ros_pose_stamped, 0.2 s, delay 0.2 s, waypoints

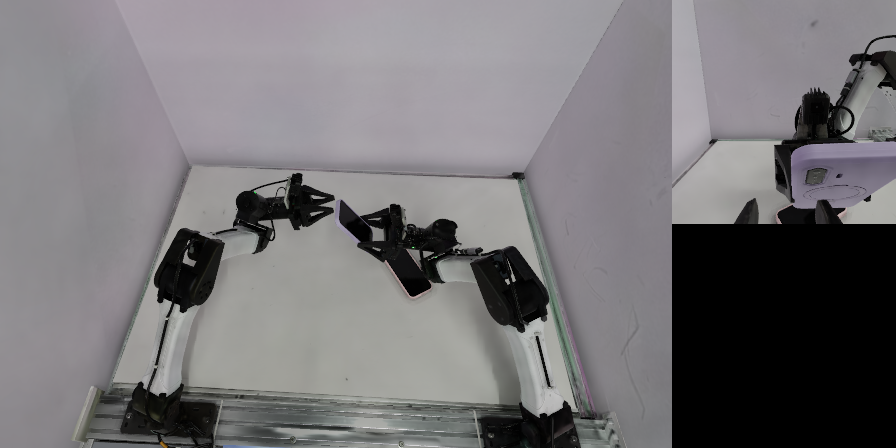R 414 -22 186, 0 99 16, -100 0 3, 75. L 458 65 235, 0 -98 17, -100 0 0, 35. Camera -117 17 992, 56 3 -83, 5 -100 0
right_pose: {position: {x: 0.4136, y: -0.0219, z: 0.1859}, orientation: {x: -0.451, y: 0.465, z: 0.546, w: 0.531}}
right_gripper: {position: 0.0751}
left_pose: {position: {x: 0.4582, y: 0.0653, z: 0.2350}, orientation: {x: 0.456, y: -0.453, z: 0.542, w: 0.542}}
left_gripper: {position: 0.0352}

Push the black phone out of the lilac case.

right_pose: {position: {x: 0.4127, y: -0.0220, z: 0.1867}, orientation: {x: -0.452, y: 0.465, z: 0.544, w: 0.532}}
right_gripper: {position: 0.0342}
left_pose: {position: {x: 0.4610, y: 0.0494, z: 0.2370}, orientation: {x: 0.462, y: -0.451, z: 0.539, w: 0.541}}
left_gripper: {position: 0.0348}
